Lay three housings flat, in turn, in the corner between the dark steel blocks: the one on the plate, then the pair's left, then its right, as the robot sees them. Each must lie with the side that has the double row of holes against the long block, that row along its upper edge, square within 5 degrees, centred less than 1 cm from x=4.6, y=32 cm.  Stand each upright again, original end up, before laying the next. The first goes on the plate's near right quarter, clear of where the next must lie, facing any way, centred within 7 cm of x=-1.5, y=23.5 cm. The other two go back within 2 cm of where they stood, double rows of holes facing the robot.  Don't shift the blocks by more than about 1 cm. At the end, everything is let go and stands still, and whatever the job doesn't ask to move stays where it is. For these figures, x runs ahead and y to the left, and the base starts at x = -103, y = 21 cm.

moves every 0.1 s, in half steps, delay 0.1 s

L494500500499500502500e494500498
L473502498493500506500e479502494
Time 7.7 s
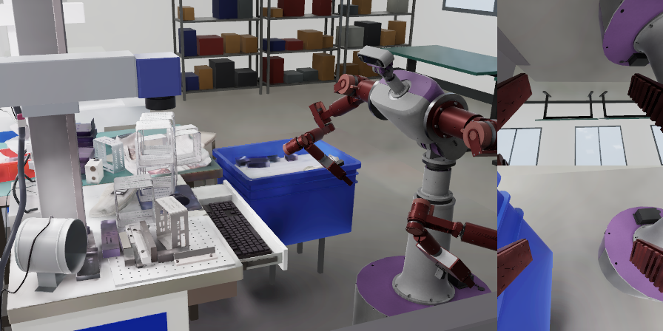C521 R611740836568569525531503405093e594693900 L673749643564571528461499592092e710705600

L447504494487500512500e457504489
L418502490482498517500e437504485
L393498487478496523500e418500480
L371490482475496529500e403492474
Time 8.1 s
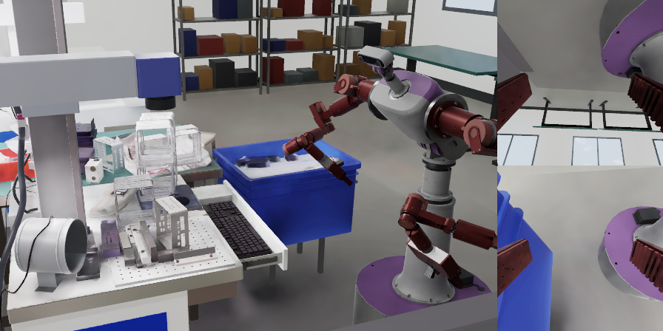C521 R610740836568569525531503405093e594693900 L658749640555581519459506591092e699704597

L353480479471496534500e388484472
L339468476468494537500e378472470
L329452474466494540500e370458469
L326436472465492544500e370442469
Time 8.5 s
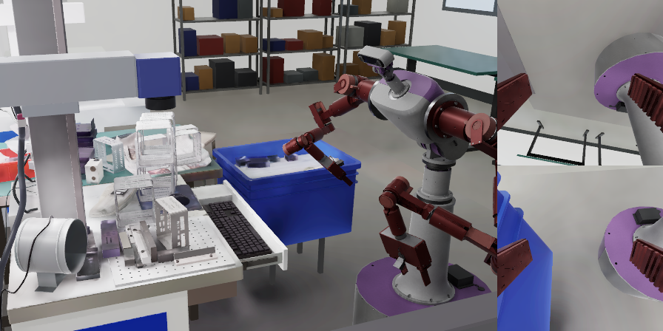C521 R610740836568569525531503405093e594693900 L626743635532595501452516586092e675698592

L326420472465492548500e374428470
L332406473467490549500e381416473
L336390474466490551500e384402477
L346380476469490550500e395392481
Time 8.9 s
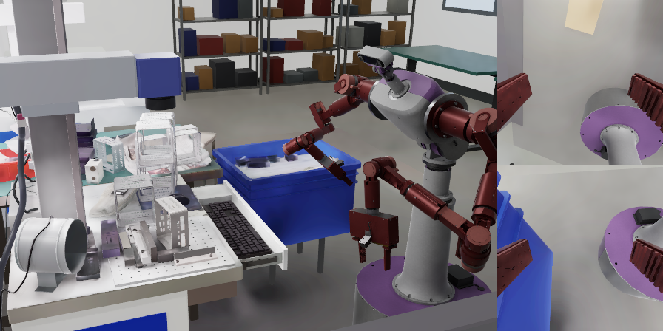C521 R610740836568569525531503405093e594693900 L590725629499597477439518577092e651682586

L359374480472492549500e410388487
L375370484474492548500e424386491
L391372486478494545500e439390495
L409380489479494541500e453398498
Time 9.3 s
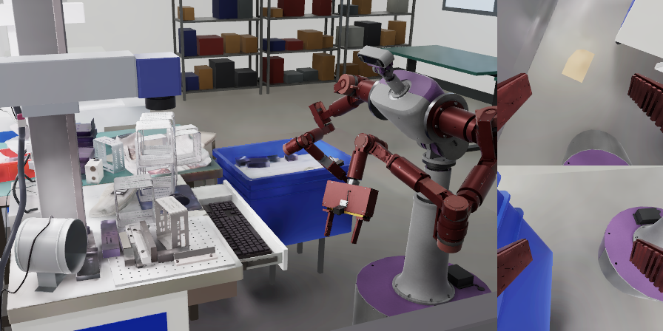C521 R610740836568569525531503405093e594693900 L564698624469585458429509570092e634660584

L429398493484494534500e464412503
L446414495489498528500e476428501
L464436498490498520500e484448502
L478462500493500512500e490468504
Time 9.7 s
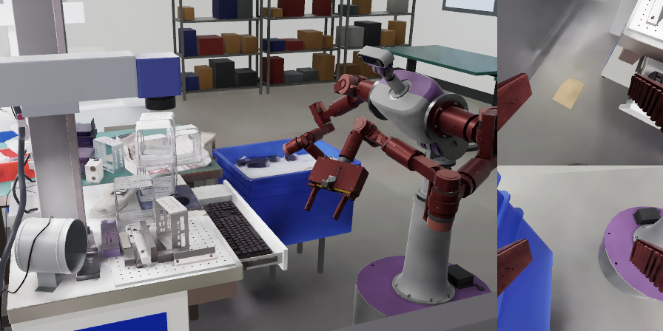C521 R610740836568569525531503405093e594693900 L552680623454573449426501567092e628645584

L492488503e497490501
hold
hold
hold
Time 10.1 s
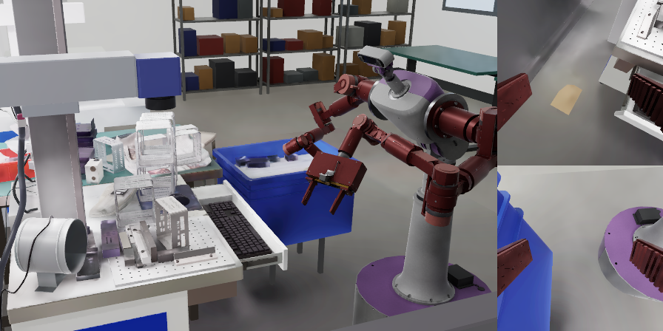C521 R611740836568569525531503405093e594693900 L551678623453571448426500567092e626642584

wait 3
B504502496
B509504493
B514505490
B517507489
B519507489
B519507488
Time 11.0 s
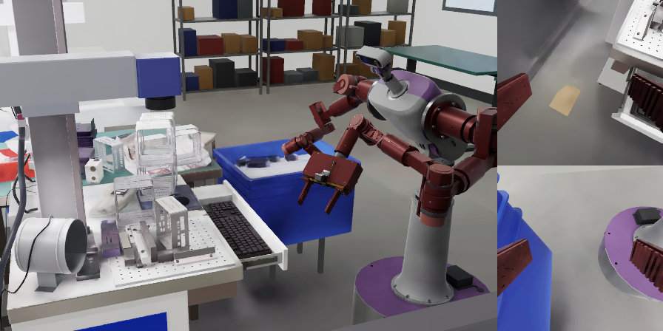C521 R609740835569569524530503405093e594693899 L546678623452571449427500569092e621642583

B519507488
B519507488
B519508488
B519508488
